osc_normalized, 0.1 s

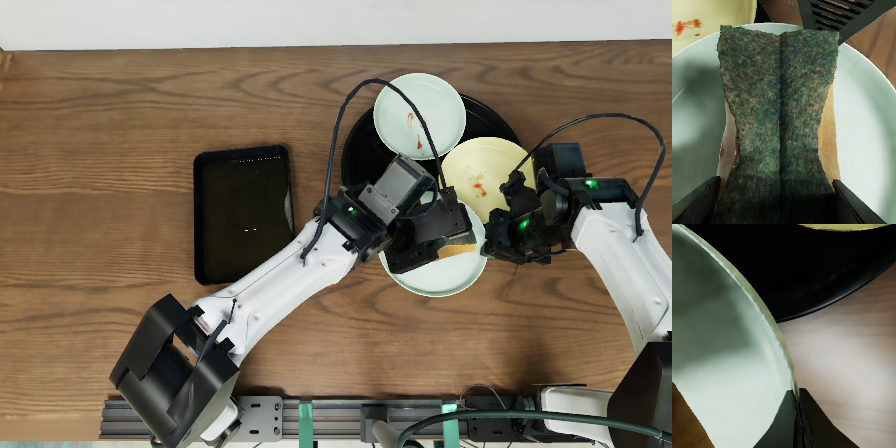R 262 -189 103, 3 33 -94, -16 -93 -33, 3. L 266 -83 141, 13 -57 -81, -97 -24 2, 48. Camera 37 44 866, 34 2 -94, 0 -100 -2

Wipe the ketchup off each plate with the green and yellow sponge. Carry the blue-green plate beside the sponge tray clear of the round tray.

[0.000, 0.000, 0.000, 0.000, 0.000, 0.000, 1.00, 0.002, 0.011, 0.018, -0.011, -0.010, 0.004, 0.91]
